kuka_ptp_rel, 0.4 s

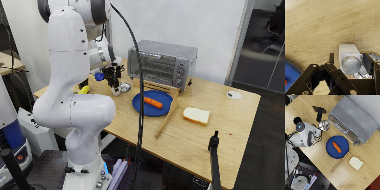R joints 8 16 -5 -131 -21 153 70, 559 19 54, 12 -16 -98, 75 66 -1, 56. Camera -505 -272 736, 82 9 -56, 11 -99 0

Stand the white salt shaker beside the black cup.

PTP_REL {A1 0.30, A2 0.12, A3 -0.28, A4 0.07, A5 0.13, A6 0.08, A7 -0.08}
GRIP(55.6)
